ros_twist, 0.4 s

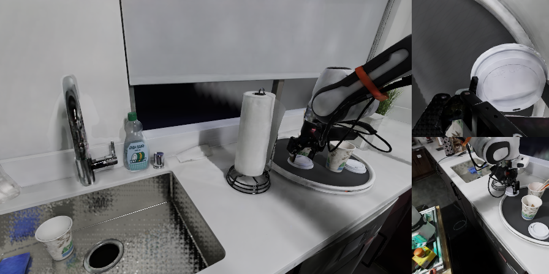R 611 -53 81, 11 -2 -99, 17 99 0, 76. Camera 143 553 461, 83 -36 -42, -37 -93 5

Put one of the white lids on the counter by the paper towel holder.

twist: {linear: {x: -0.116, y: 0.084, z: -0.007}, angular: {x: -0.01, y: 0.00, z: 0.00}}
gripper: {position: 0.066}
